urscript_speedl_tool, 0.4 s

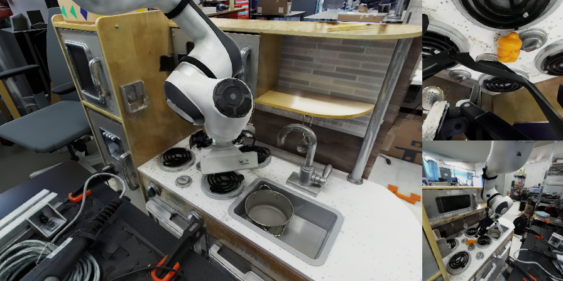R -9 407 602, -11 73 67, -99 -1 -15, 84. Camera 509, -3 54 84, 100 5 0

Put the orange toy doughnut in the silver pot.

speedl(in_tool([0.019, 0.000, 0.150, 0.14, 0.00, 0.14]), a=5)
rq_move(63)
